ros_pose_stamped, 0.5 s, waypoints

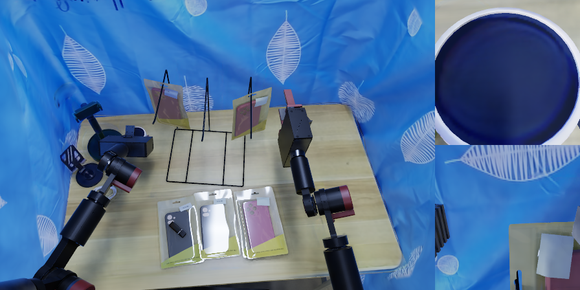R 622 -178 294, 99 11 -3, -3 1 -100, 70. L 633 274 71, 69 0 -72, 1 -100 1, 62. Camera 62 -16 1005, 51 2 -86, 4 -100 0
right_pose: {position: {x: 0.6219, y: -0.1781, z: 0.2944}, orientation: {x: -0.530, y: 0.483, z: -0.461, w: 0.523}}
right_gripper: {position: 0.0700}
left_pose: {position: {x: 0.6334, y: 0.2741, z: 0.0709}, orientation: {x: 0.928, y: 0.004, z: 0.373, w: 0.002}}
left_gripper: {position: 0.0621}

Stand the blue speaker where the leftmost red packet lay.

right_pose: {position: {x: 0.6219, y: -0.1781, z: 0.2945}, orientation: {x: -0.531, y: 0.482, z: -0.461, w: 0.523}}
right_gripper: {position: 0.0692}
left_pose: {position: {x: 0.6329, y: 0.2749, z: 0.0999}, orientation: {x: 0.928, y: 0.004, z: 0.372, w: 0.000}}
left_gripper: {position: 0.0512}
